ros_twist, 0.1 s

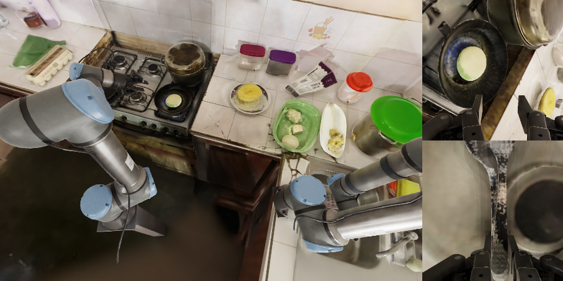R -97 -670 19, 0 0 -100, 86 50 0, 19. L 580 282 307, 32 -67 -67, 29 -60 74, 41. Camera -186 -11 1160, 46 -3 -89, -6 -100 1

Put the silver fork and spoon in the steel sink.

right_twist: {linear: {x: 0.001, y: -0.004, z: -0.002}, angular: {x: 0.00, y: 0.00, z: 0.00}}
right_gripper: {position: 0.039}
left_twist: {linear: {x: 0.000, y: 0.000, z: 0.000}, angular: {x: 0.00, y: 0.00, z: 0.00}}
left_gripper: {position: 0.041}
